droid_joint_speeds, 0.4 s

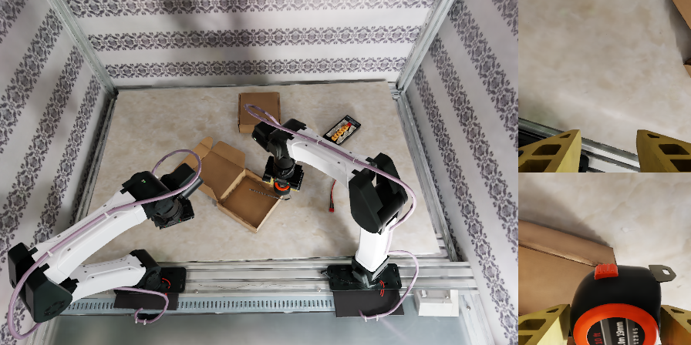R joints 40 105 85 -69 0 59, 253 -81 108, 0 0 -100, -32 -95 0, 54. L joints -41 62 53 -75 -12 -63, 146 213 140, 21 9 -97, 34 -94 -1, 34. Camera -169 -28 936, 49 2 -87, -1 -100 -2

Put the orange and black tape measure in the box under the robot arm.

[0.21, 0.33, 0.42, -0.10, 0.00, -0.08, 0.56, 0.00, 0.00, 0.00, 0.00, 0.00, 0.00, 0.63]
